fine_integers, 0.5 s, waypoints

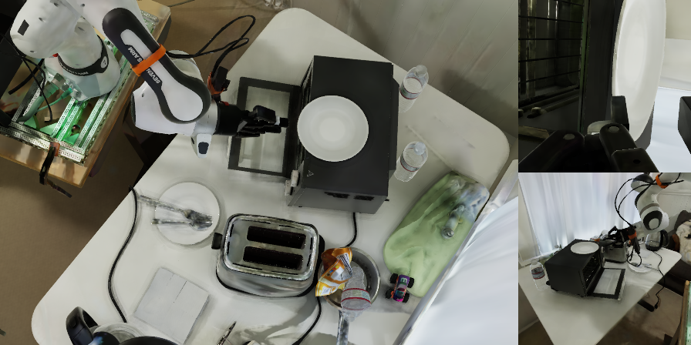R 570 -31 258, 82 41 -40, 37 17 91, 36. Camera 719 -508 1449, -12 28 -95, 92 38 0
56972,-3114,25827,11860,19004,12416,3553

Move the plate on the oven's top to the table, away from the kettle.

60289,-1374,21682,11365,18300,13076,2751
